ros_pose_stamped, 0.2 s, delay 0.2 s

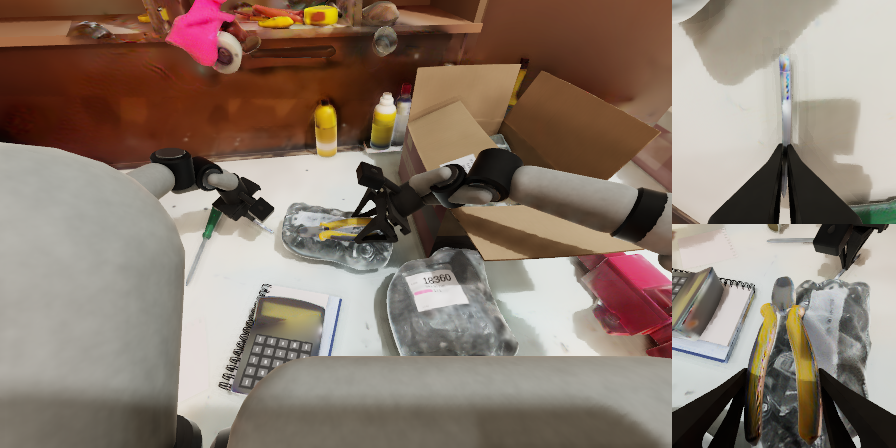R 442 17 117, -4 77 -64, 100 5 -1, 61. L 573 284 19, 18 -14 -97, -78 58 -23, 4. Base. Camera 63 60 517, 70 0 -72, 0 -100 0
right_pose: {position: {x: 0.4425, y: 0.0172, z: 0.1172}, orientation: {x: -0.627, y: -0.654, z: -0.290, w: 0.308}}
right_gripper: {position: 0.0608}
left_pose: {position: {x: 0.5732, y: 0.2841, z: 0.0191}, orientation: {x: -0.445, y: 0.888, z: -0.102, w: 0.050}}
left_gripper: {position: 0.0041}
base: {forward: 0.0000, left: 0.0000, turn_left: 0.000}

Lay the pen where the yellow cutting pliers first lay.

right_gripper: {position: 0.0298}
left_pose: {position: {x: 0.5724, y: 0.2834, z: 0.0159}, orientation: {x: -0.446, y: 0.888, z: -0.102, w: 0.049}}
left_gripper: {position: 0.0219}
